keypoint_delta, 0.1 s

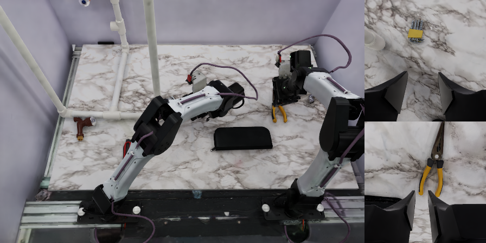R 386 860 588, -7 91 41, 99 0 16, 24. L 54 869 568, -50 61 61, 79 3 62, 55. Camera 942, 1 86 50, 100 -1 0

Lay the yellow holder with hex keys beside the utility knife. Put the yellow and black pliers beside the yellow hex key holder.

R515507512508489527518488516 L472476538488512487499520462
